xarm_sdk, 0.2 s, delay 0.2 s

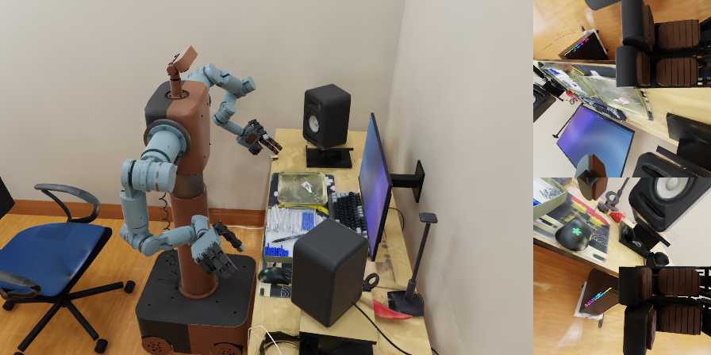R 270 -425 140, 76 1 -65, 0 100 0, 145, tips -79 -43 124, -126 -204 92, -101 -217 86, -14 -82 62, 5 -92 53. L 298 403 111, 58 -81 -9, 36 36 -86, 143, tips -81 48 121, -116 208 90, -90 217 87, -12 82 60, 8 92 54. Camera 495 -1561 1272, -9 82 -56, 99 10 0
right.set_servo_cartesian([269.5, -424.8, 139.7, 179.6, 49.6, 179.8])
right.set_gripper_position(848)
right.move_thumb(-78.6, -42.7, 123.6)
right.move_index(-125.6, -204.0, 91.5)
right.move_middle(-100.6, -217.2, 86.0)
right.move_ring(-14.1, -81.6, 61.7)
right.move_little(5.4, -91.9, 52.7)
left.set_servo_cartesian([298.1, 403.0, 111.0, -96.2, 29.8, -147.6])
left.set_gripper_position(825)
left.move_thumb(-80.6, 47.6, 120.5)
left.move_index(-116.5, 207.5, 89.8)
left.move_middle(-89.7, 217.4, 87.2)
left.move_ring(-12.0, 81.8, 59.8)
left.move_little(8.2, 92.2, 54.0)

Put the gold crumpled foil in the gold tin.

right.set_servo_cartesian([269.5, -424.9, 139.7, 179.5, 49.5, 179.7])
left.set_servo_cartesian([244.6, 416.9, 84.0, -102.1, 11.0, -149.3])
left.set_gripper_position(504)
left.move_thumb(-76.4, 65.0, 113.9)
left.move_index(-92.7, 161.9, 114.3)
left.move_middle(-68.2, 172.7, 111.7)
left.move_ring(-12.0, 81.7, 59.5)
left.move_little(8.2, 92.1, 53.8)
